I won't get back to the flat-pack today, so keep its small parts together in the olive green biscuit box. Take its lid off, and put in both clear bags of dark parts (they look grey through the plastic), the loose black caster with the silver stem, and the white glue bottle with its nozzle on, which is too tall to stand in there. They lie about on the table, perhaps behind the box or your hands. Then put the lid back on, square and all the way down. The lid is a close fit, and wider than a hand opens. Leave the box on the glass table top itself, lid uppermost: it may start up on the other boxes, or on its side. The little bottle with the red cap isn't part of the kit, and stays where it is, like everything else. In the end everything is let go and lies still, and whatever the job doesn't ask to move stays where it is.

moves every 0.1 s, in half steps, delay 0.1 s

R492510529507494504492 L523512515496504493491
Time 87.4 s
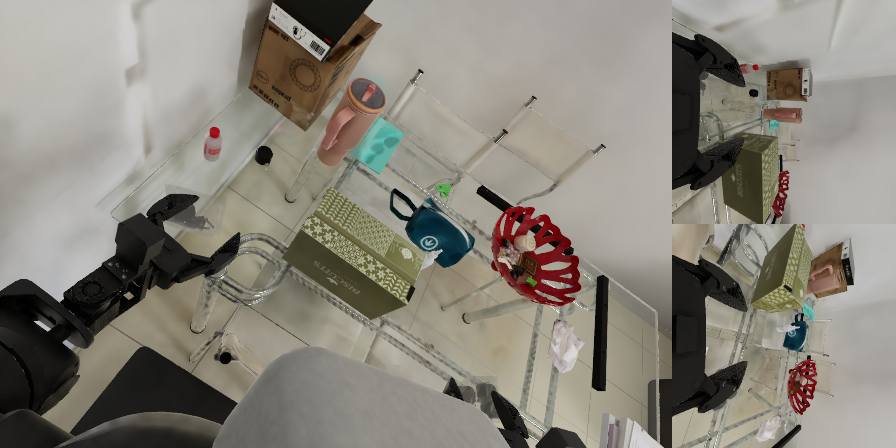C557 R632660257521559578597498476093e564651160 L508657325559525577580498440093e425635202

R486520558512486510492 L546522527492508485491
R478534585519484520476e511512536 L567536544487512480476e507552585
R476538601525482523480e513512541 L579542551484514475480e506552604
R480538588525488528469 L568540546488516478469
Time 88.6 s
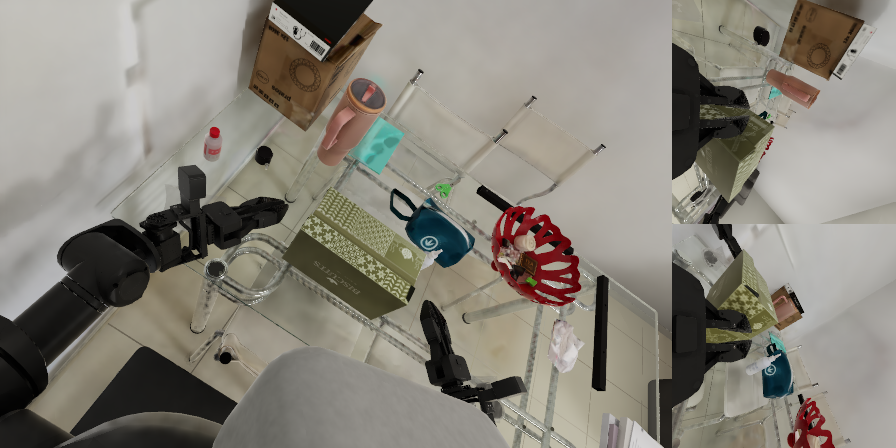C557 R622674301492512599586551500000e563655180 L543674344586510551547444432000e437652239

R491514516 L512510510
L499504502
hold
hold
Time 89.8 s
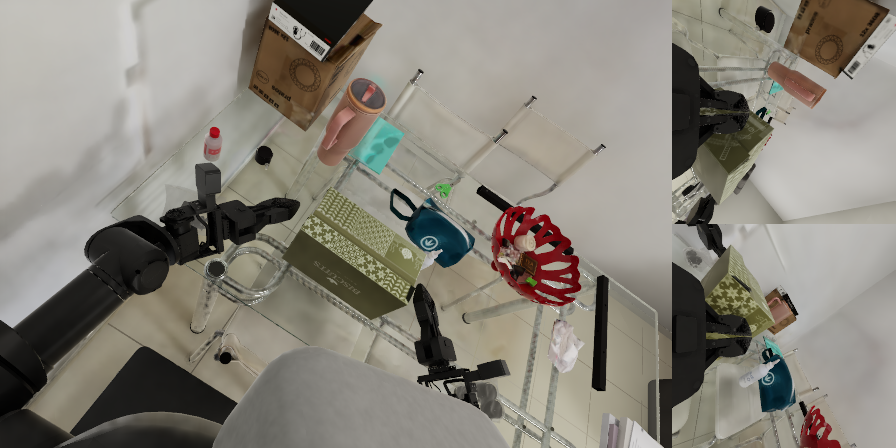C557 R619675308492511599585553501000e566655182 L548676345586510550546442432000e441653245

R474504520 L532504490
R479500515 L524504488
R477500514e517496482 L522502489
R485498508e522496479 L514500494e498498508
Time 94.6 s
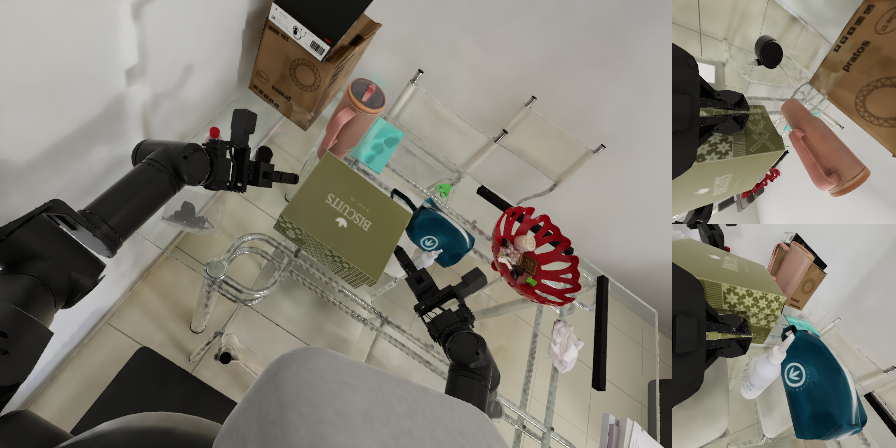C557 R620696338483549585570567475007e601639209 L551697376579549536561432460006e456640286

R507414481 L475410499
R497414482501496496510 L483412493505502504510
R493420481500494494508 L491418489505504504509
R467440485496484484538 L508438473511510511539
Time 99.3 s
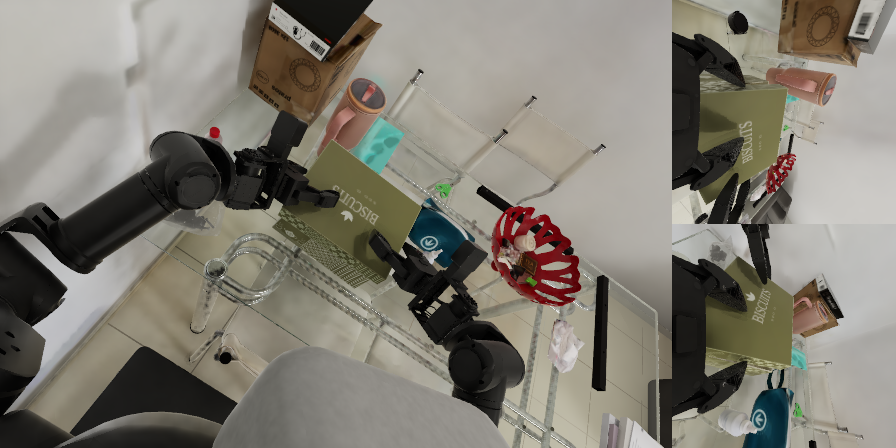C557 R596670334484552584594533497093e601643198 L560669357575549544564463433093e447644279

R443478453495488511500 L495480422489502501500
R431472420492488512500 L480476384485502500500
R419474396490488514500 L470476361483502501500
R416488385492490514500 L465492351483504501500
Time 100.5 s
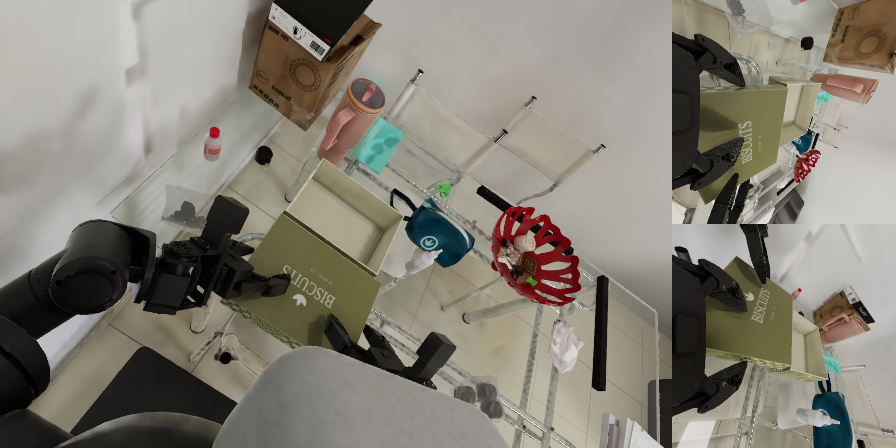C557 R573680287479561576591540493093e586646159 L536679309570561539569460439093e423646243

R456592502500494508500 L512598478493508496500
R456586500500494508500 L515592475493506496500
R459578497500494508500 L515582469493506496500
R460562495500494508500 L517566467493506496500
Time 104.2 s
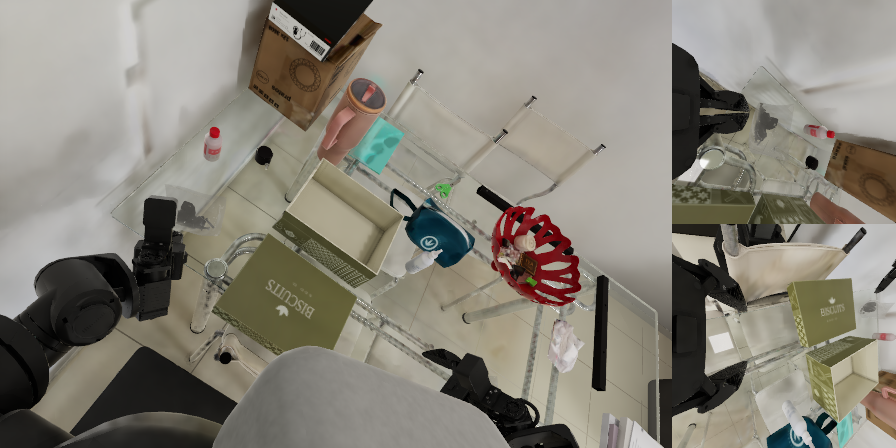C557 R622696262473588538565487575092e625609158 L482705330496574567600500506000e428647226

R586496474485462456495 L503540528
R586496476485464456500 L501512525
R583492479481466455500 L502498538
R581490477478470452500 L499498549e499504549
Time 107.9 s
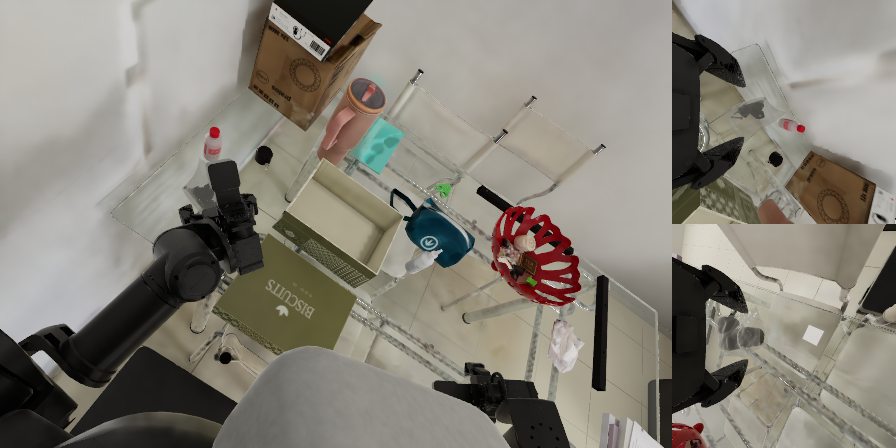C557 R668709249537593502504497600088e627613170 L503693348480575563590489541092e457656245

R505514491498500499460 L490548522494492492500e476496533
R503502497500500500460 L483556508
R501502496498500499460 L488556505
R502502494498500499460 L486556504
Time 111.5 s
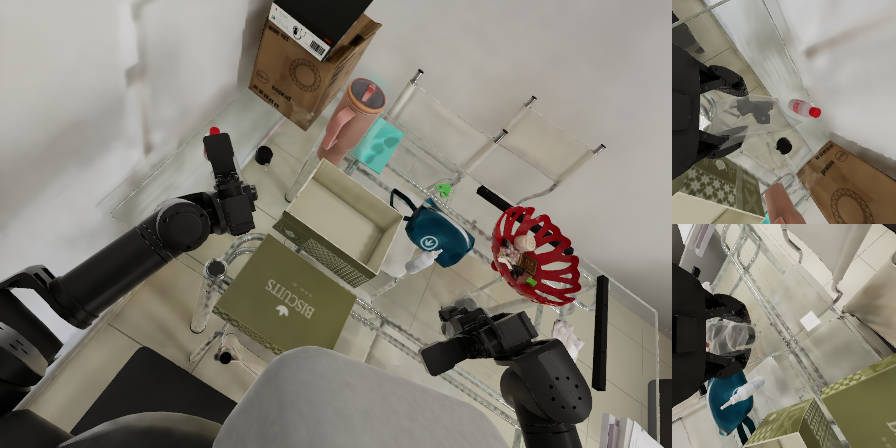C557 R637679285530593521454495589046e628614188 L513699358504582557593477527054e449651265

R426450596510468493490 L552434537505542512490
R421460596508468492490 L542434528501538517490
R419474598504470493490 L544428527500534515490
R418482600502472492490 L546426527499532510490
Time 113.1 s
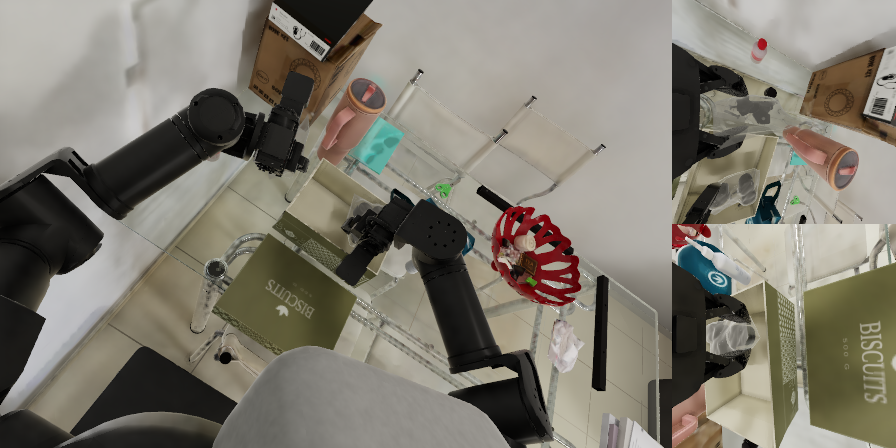C557 R589697337516594528416498555046e598614242 L536673369524584548596488473053e456632296

R499558502 L502496499
R499544502 L502496499
R500518506502500501516 L504498499
R500502506502500501516
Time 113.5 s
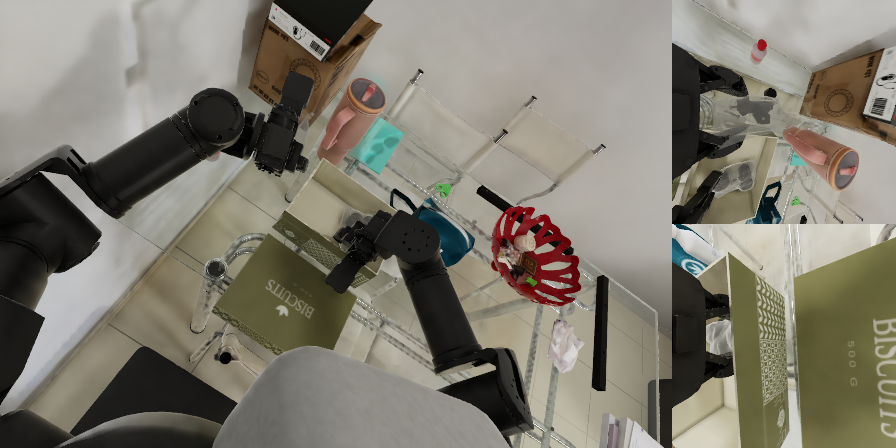C557 R589707336516595528416498555046e594616243 L536673369525584548595488473053e455632296

R502494509502500501514
R502494507502500499506
R500492506
R500492506
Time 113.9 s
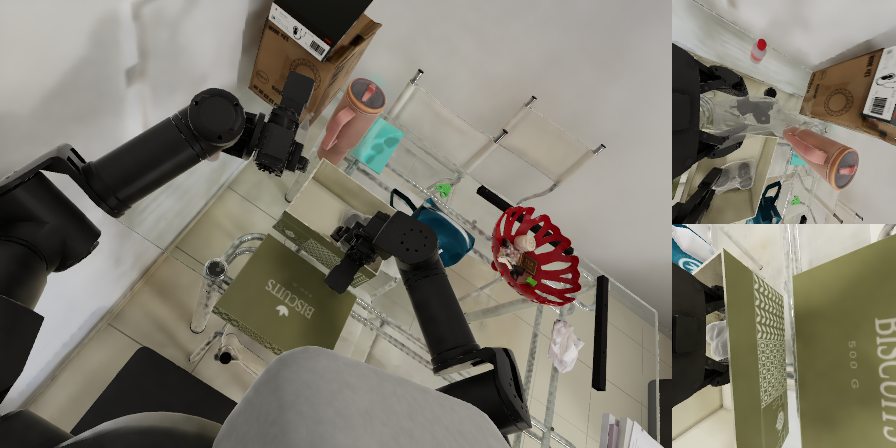C557 R589707336516594528416498555061e594616243 L536673369525584548595488473053e455631296

R503496503
R503496503
R503498503
R501498502
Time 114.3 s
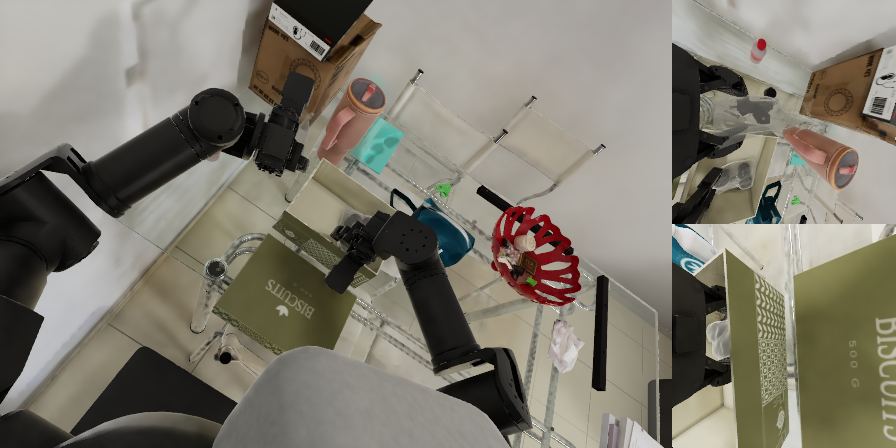C557 R589707337516594529416498555061e594616243 L536673369525584548595488473053e455631296

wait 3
R499476502
R499452502
R497416503
R498394501
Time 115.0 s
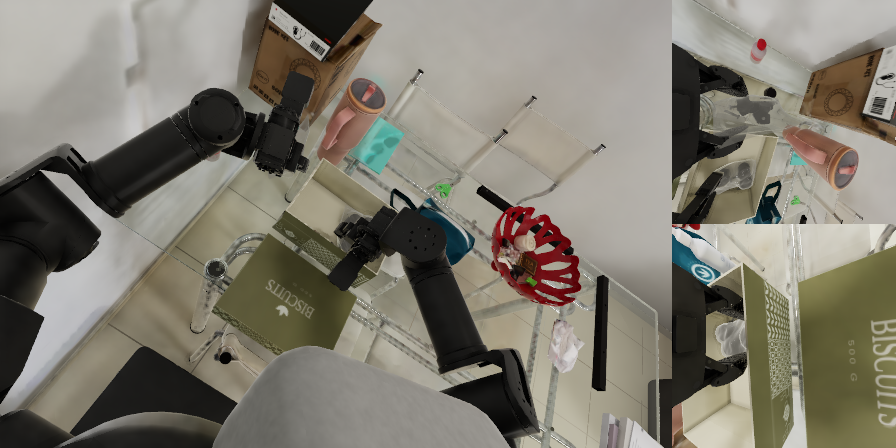C557 R589700337517594528417499555061e597615242 L536673369525584548595488473053e455631296

R525396501505504489500
R552410494506506477500
R581448479507520481500 L568494465502516484490e501504496
R604472471514534487500 L635486432507532469490e512516487
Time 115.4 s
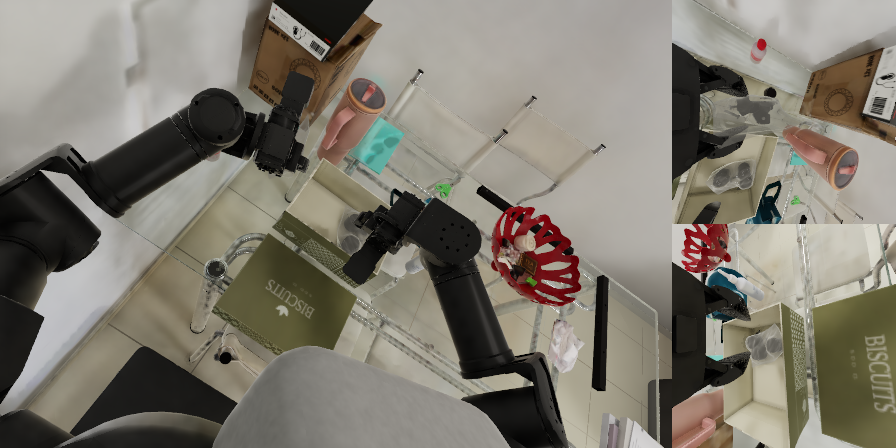C557 R599680335530590530421505562061e605613237 L541672368530582548594483470053e456632296

R609490460514538496505 L627506440523542484490
R594492460512536501505 L592528468539540501490
R604488461515534492506 L556532486526522520490
R614488457517530482500 L535528495508504531490
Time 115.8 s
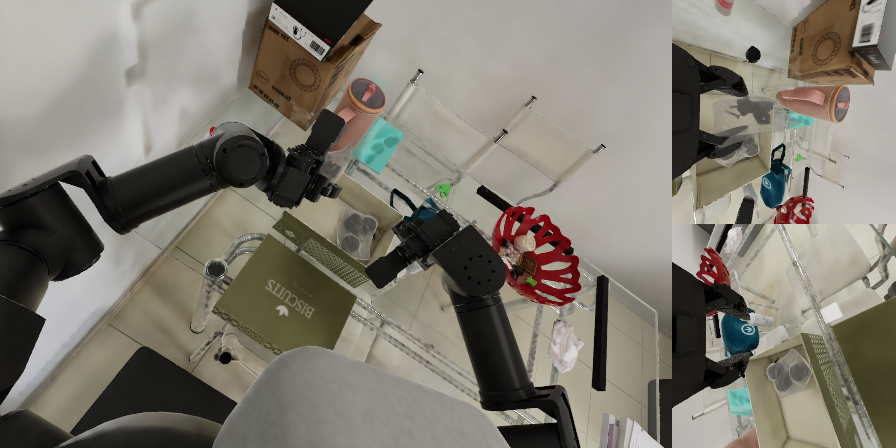C557 R623676328543585530442500581066e613616227 L561676360544573553583490445053e462632295

R564498470510516488500 L557514489480486521490
R514504487 L578514466453476512490
R491502502 L558542472466486503490
R496502501 L520570495492496500490
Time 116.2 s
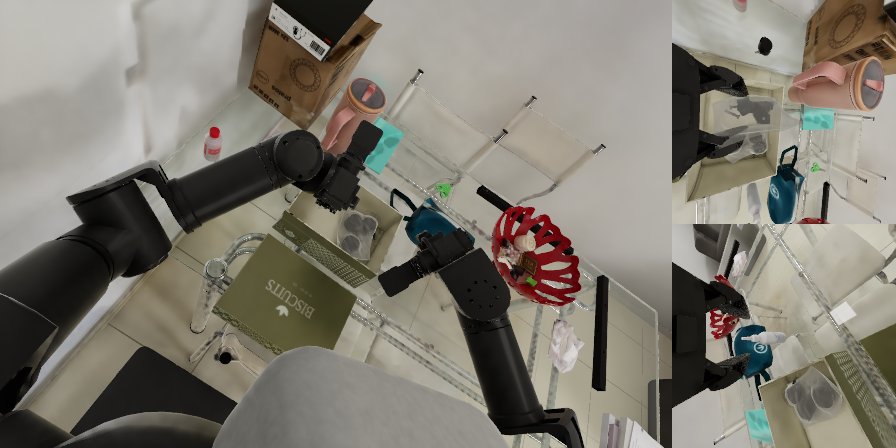C557 R631676324549581530448500585067e616617221 L573679357532585541589488455053e479629296

L492598500
L494602492
L495592495
L496584493e505502495
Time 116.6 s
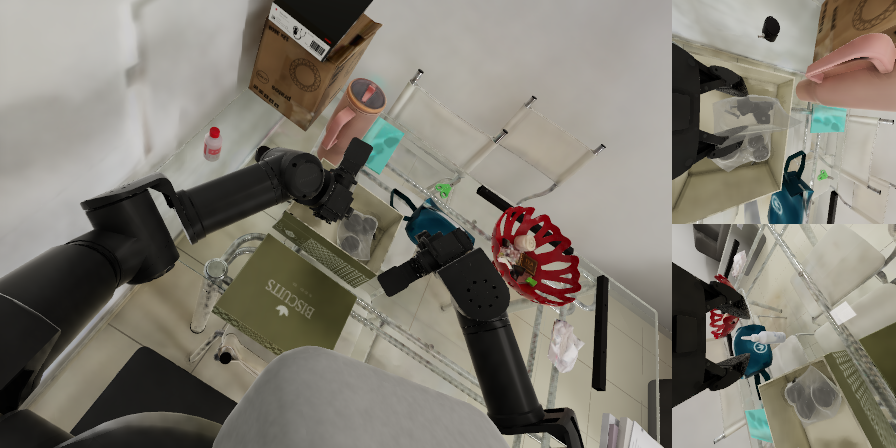C557 R631676324549581530448500585067e616617221 L572696358531585542589489456053e481630294

L498566491e506498500
L494552498
L496526501499500502516
L499510498499500502516
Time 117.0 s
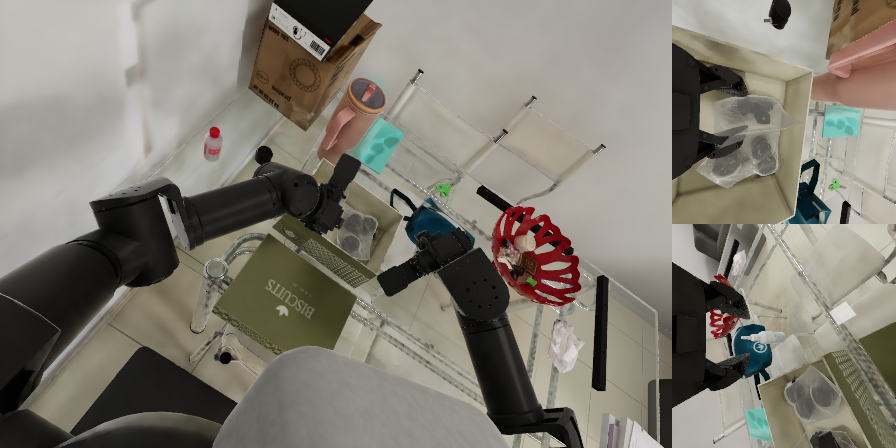C557 R631676324549582530448500585067e616617221 L572707357531586541589489456053e482630294

L499504496499500502513
L501502496499500502506
L501502496
L501504496
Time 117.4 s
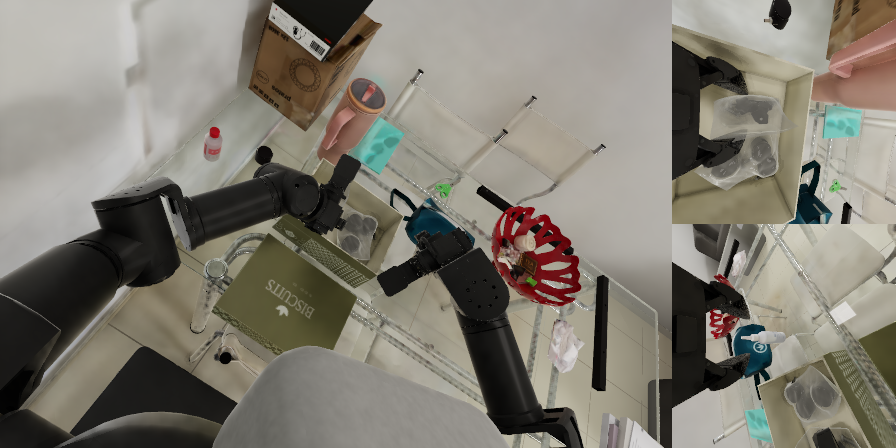C557 R631676324549582530448500585067e616617221 L572708357530586541589490456067e482630294

L499504498
hold
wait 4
R505510504 L500478500
R509518505 L500456500
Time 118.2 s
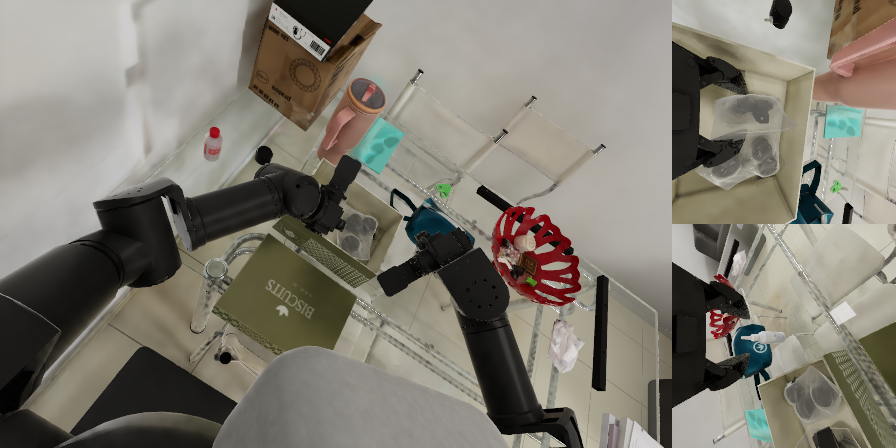C557 R631677325549581530448500585067e616617222 L571708356529587541589491456067e482630294

R516532509 L505416504
R521544514 L502392507
R523548513 L492382521502492492500
R523546515 L477386531503482490500
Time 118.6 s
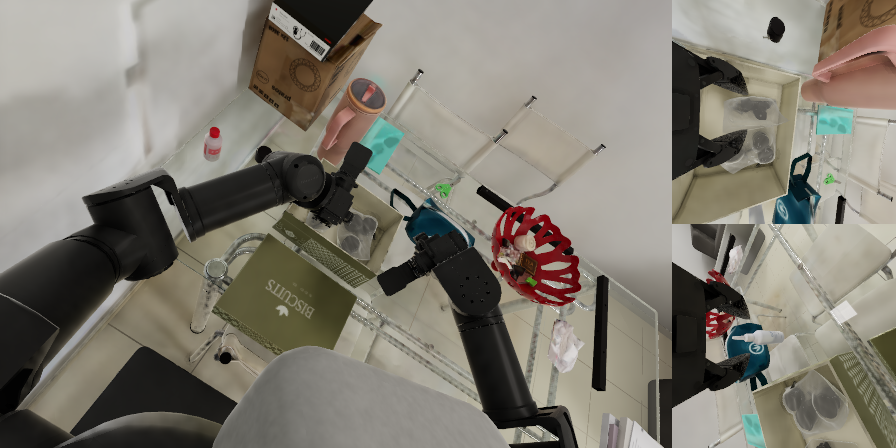C557 R635685327549582531448500585067e614618224 L571690356529587541590490458067e479629296

R525544515 L439426556505470491500
R525544515 L411462573507462490500
R525544513 L396494577506462493500e435514501
R523544513 L403504573507470496500e443508503
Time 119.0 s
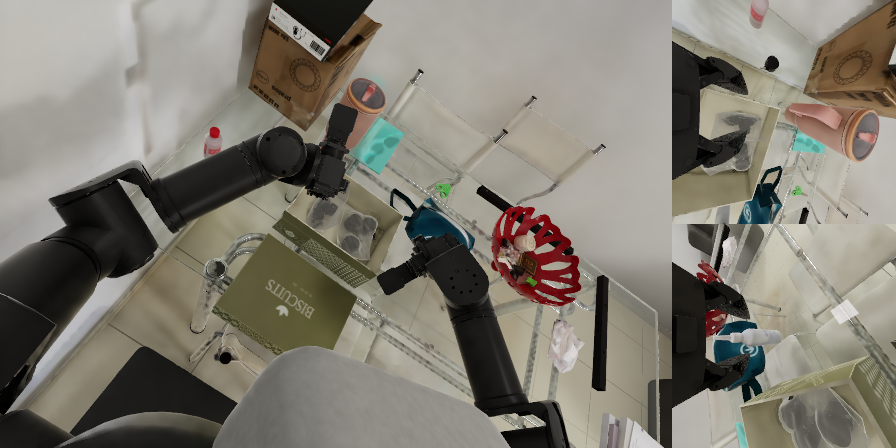C557 R640694330549582531448499585067e610618228 L555680369522584550597486481067e471631296

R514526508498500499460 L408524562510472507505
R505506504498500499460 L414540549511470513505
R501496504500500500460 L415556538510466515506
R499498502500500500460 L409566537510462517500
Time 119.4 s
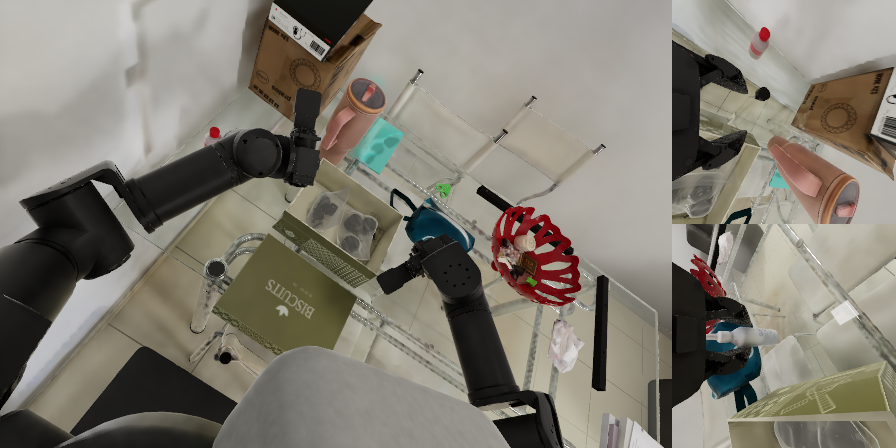C557 R642698331549582530448500585037e608618231 L536686382503579561600494502072e466633295

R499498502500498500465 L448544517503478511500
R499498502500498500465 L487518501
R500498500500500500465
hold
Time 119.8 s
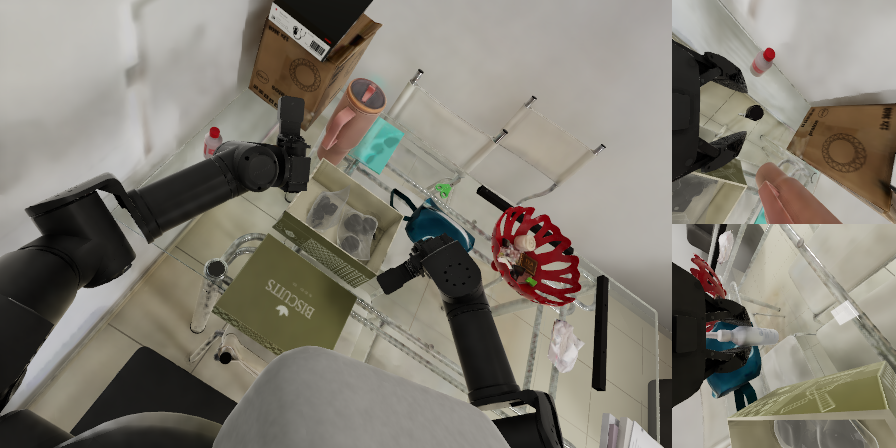C557 R642698331549582530448501585036e608618231 L529692384493579562599499512074e467634293

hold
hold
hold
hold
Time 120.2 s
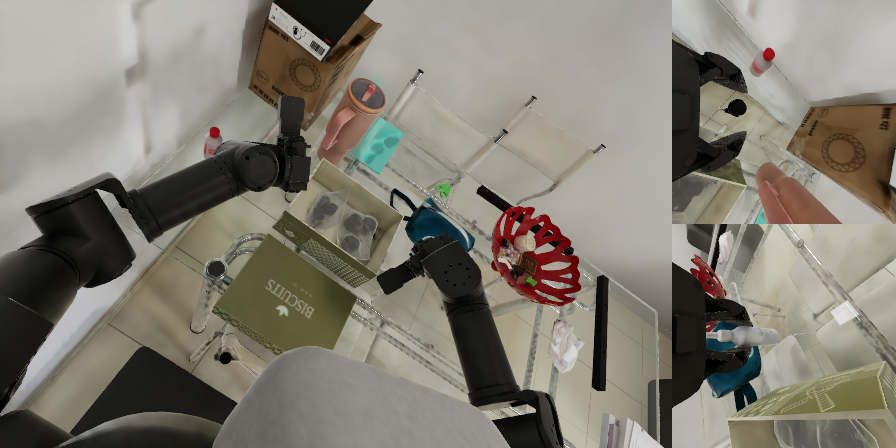C557 R642697331549582530448501585036e608618231 L530692384493578562599499512074e467634293

hold
R500480500 L500508494
R500462500 L497516489502500499500
R493444509508508508490 L493530479502498499500
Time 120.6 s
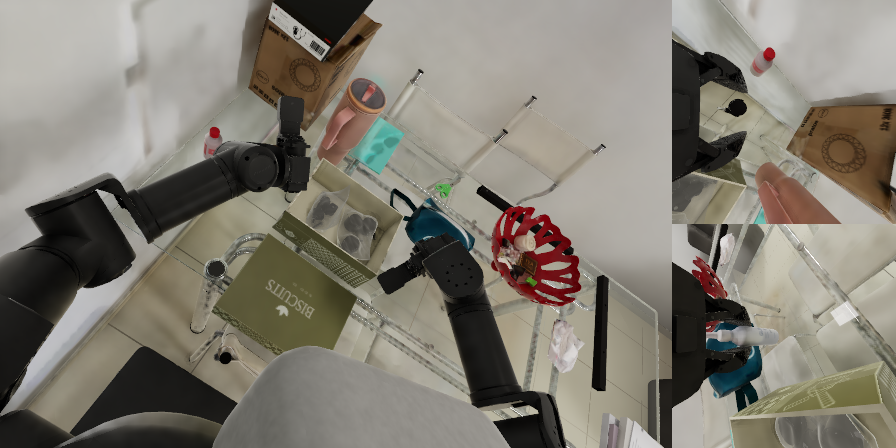C557 R642695331550582529448501585036e609618230 L530693383494578562599498512074e466635293

R484436512515516514490 L491538475502496501500
R477434516521526522490 L491542475
R471442515522534531490 L496542476502498499500
R471444515523538536490 L497540489
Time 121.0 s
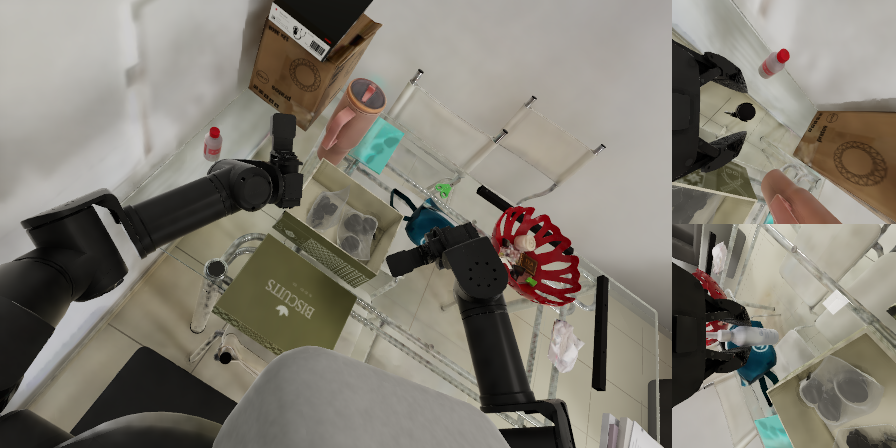C557 R638681333542585531466483592036e611617228 L527701379492577563599498515074e465639289

R469442516523540537490 L499542498
R460444518522540539490 L496542507
R455448519524542542490 L495542511
R447462518523540544490 L498522508499500502460
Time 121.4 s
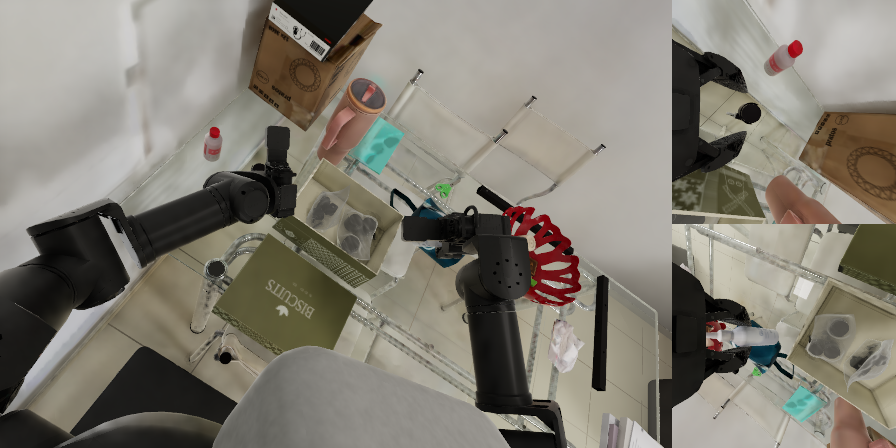C557 R632669336528589535504463593036e609620228 L527710380493577563599497515074e466640287

R439472518523536544490 L497506503499500502460
R430484520523532544490 L499498502500500500460
R425492523523528544490 L498500499500500500460
R421502524521526543490 L498502499500500500460
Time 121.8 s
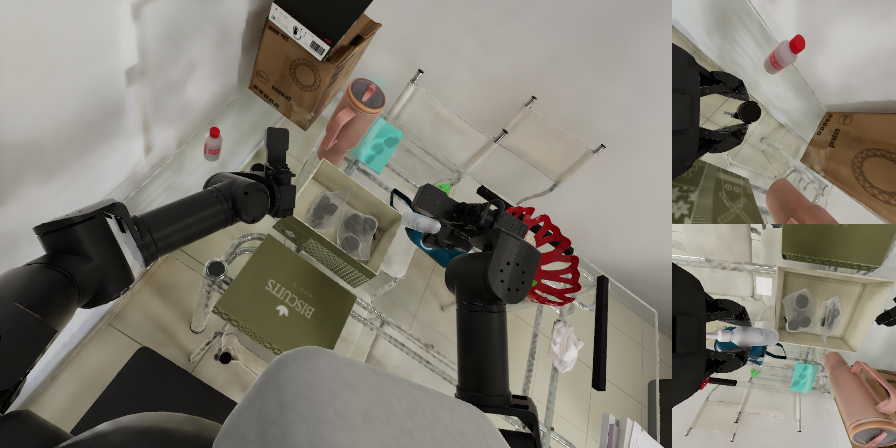C557 R619665340510589545539455580036e603626229 L527711380492577563599498515043e467639288

R421508524521526543490 L498500499500500500460
R419514523517526544490 L498500499500500500460
R421516522512526547490e461522506
R425512523510530546490e464512511
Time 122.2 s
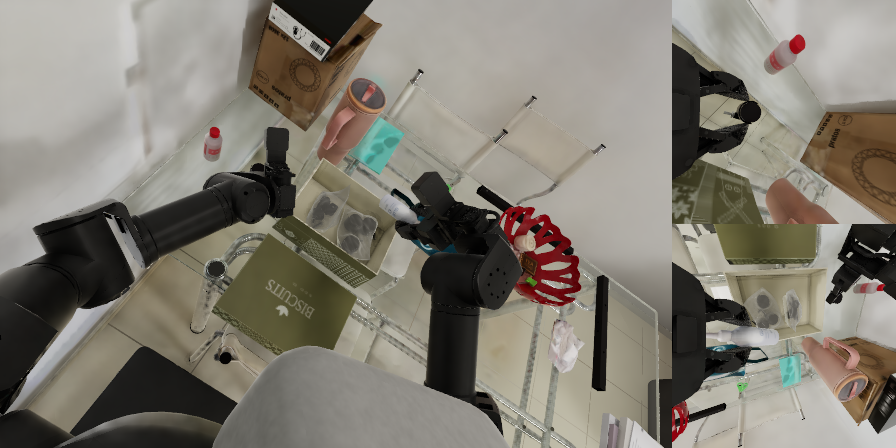C557 R603667345491583556568464564036e593632230 L527711380492577563599498515043e467639288

R433508519507534543490
R435514517503532540490 L500486500e489492509
R444522515504530537490 L500472500e484492512
R467552507502518523490e477516492 L501446504
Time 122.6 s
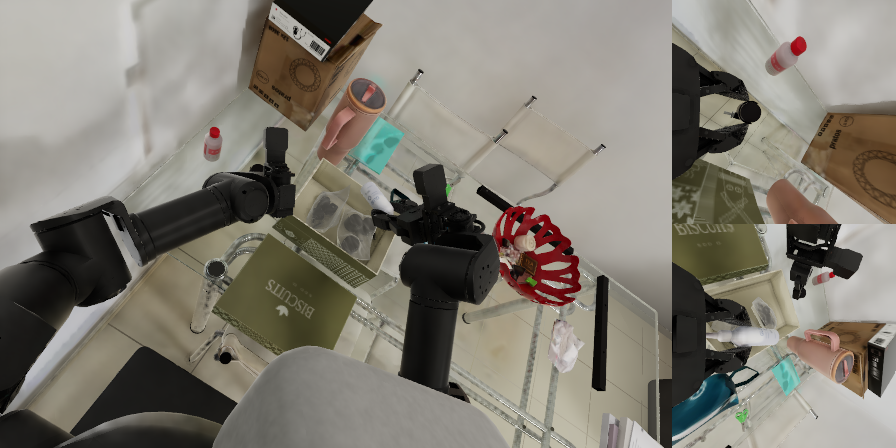C557 R591670349483577562588484544036e585635231 L526709379492578562599498515043e466639289

R483578501501506511490e495518480 L505428504
R501596496 L510416503
R500602494 L515414498
R499596496 L524410490
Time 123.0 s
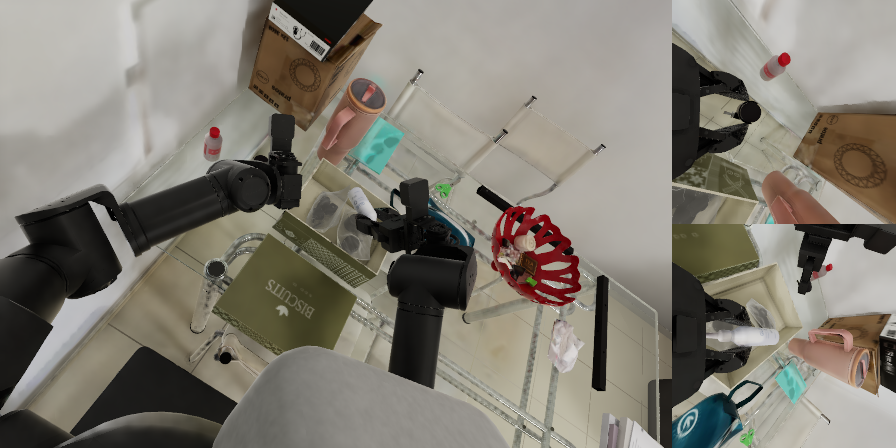C557 R590686349482575564590487541036e583638229 L527695378491578562599499515043e463637291

R495588496e511502491 L528408483
R495570495e519498493 L531406479
R502556492 L533406478
R500526500499500498516 L526440489e519500499
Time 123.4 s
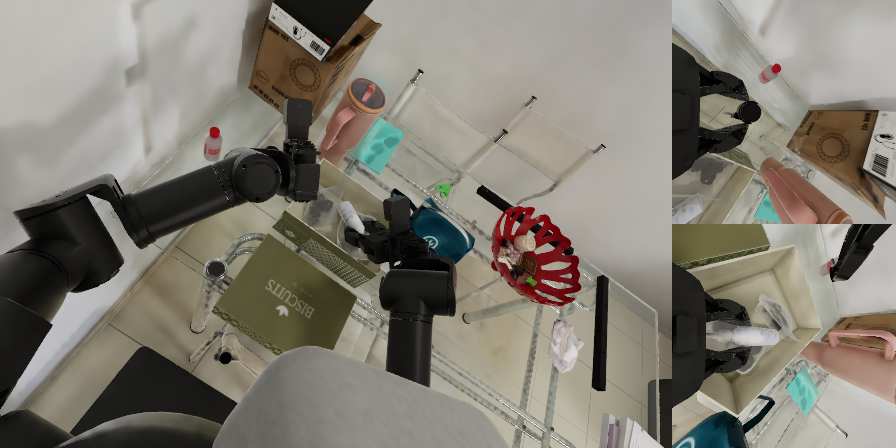C557 R589700349481575563590488541036e583639227 L531678373491578562599499515043e464636292

R498512499498500499516 L515476500e514504496
R499508498498500499513 L504496499
R498502499500500500506 L504498499
L504496499
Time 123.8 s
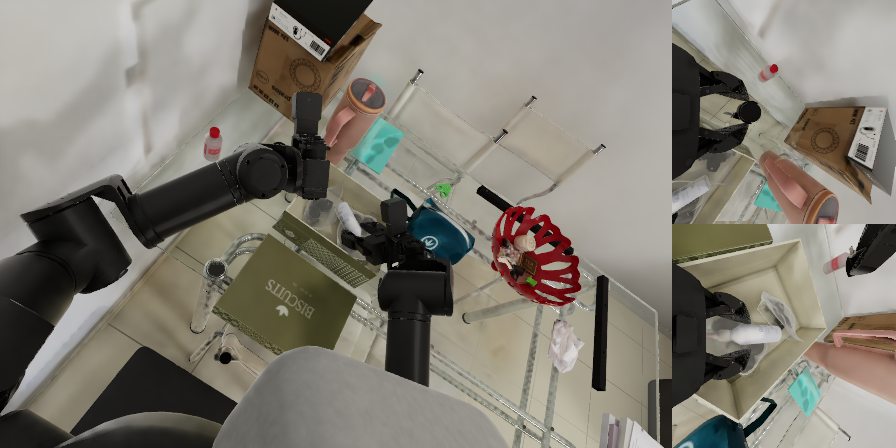C557 R589701349482576563590488541050e583639227 L533675373492577563599498515043e466636292

L502496501
hold
hold
hold
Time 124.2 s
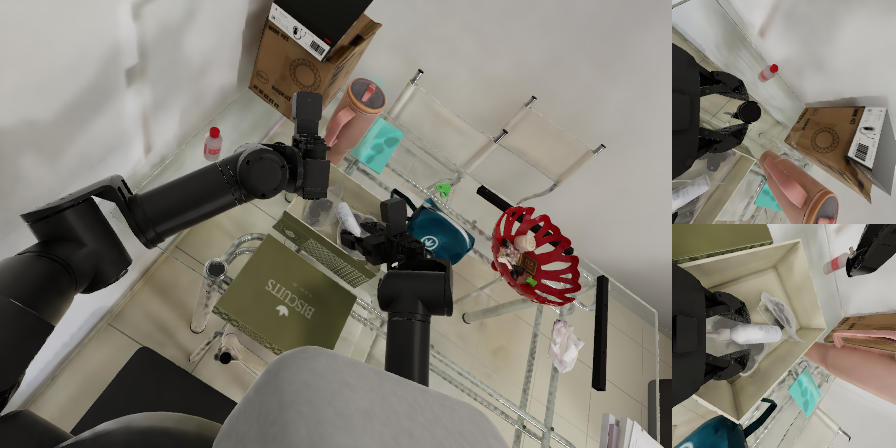C557 R589701349481576563590488541051e583639227 L533675373492577563599498515043e466636292

hold
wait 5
R500478500
R500456500
R501420502 L548496491499518483490
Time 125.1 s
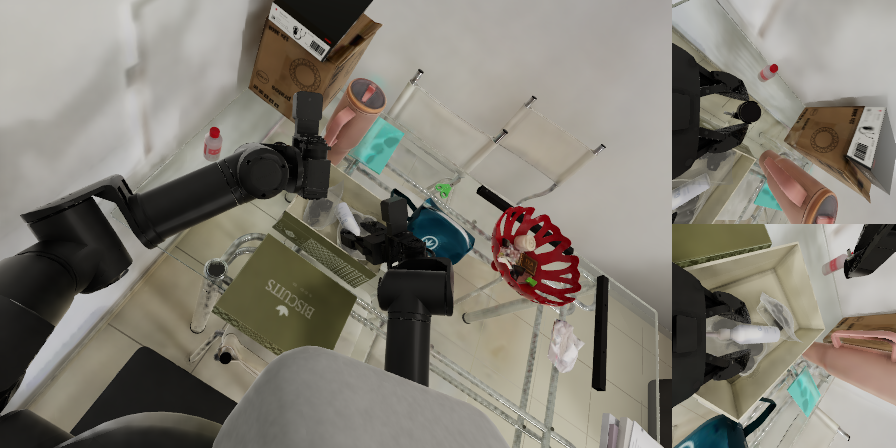C557 R589699349481576563590488541051e584639227 L533675373492577563599498515043e466636292

R504398501e544478506 L597492481495534467490
R495402474508502502506e548498470 L610498462490546468490
R492424440511502505506 L610504450489554472490
R476470400512506516515 L577512439486548490490
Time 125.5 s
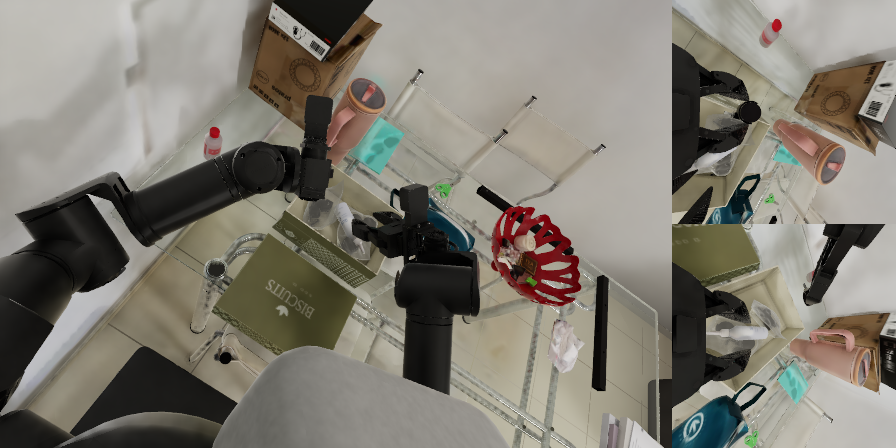C557 R587679343480573566591489540055e588640220 L557674365531578554595474483043e465635293

R473492382514510523512 L541522435486540506490
R474512378511514528519 L548514426486536506490
R477516388510516530514 L562504418485534502490
R477520388503522532520e441532378 L596490408486538492490
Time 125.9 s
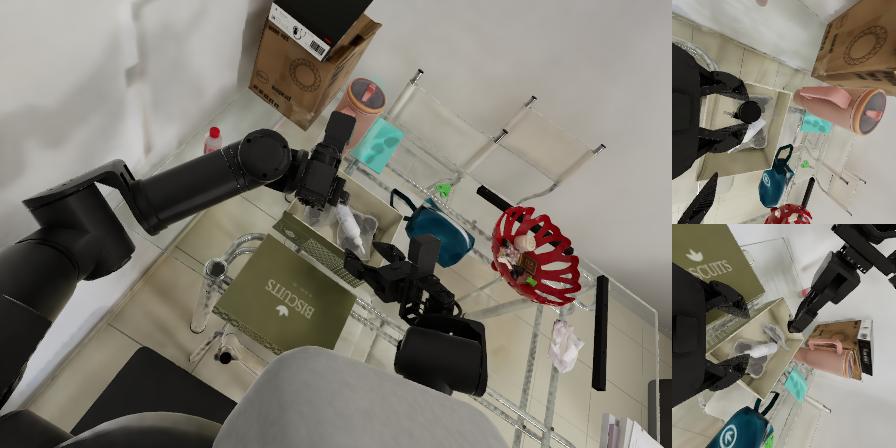C557 R582678321474561575595502531074e582651196 L568676349542584535588473460043e469632296

R476524383498526537514e433520384 L617482408486540484490
R477540375491530539513 L597502427486536484490
R477560367482534541508 L571528447489530489490
R473580368481532538500 L529566477492514498490
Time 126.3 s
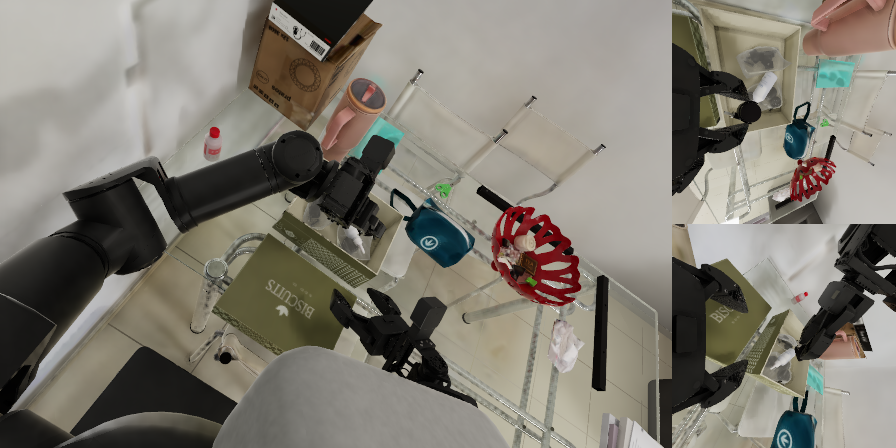C557 R577683300474558577596526513090e568654177 L588674335557580517572461442043e477628297

R477592373482530534500e412472399 L507588491
R487562422488518522500e465478432 L494596498
R498524468494506507500 L493592496
R503502497 L495572495
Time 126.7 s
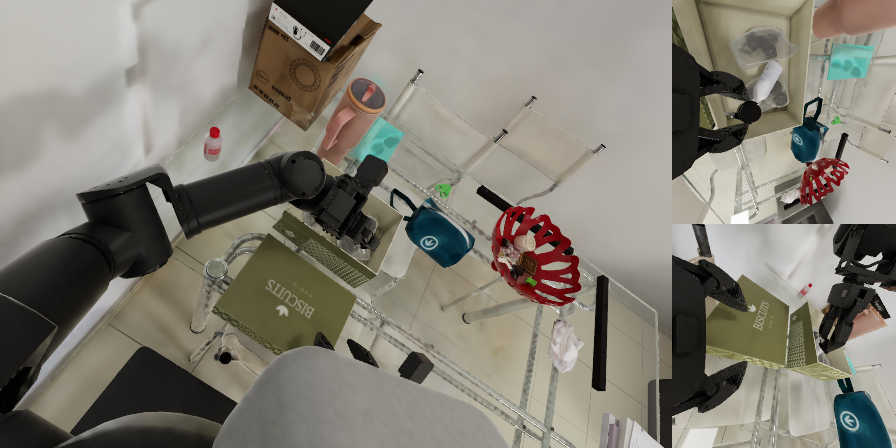C557 R573696281475560576590544495093e554651161 L590689333559580513569459440043e479629296

L495558496
Re524498488 L495536496499500502516e495498503
Re522498488 L493522496499500502516e493498504
R503504497 L488518499499500504513
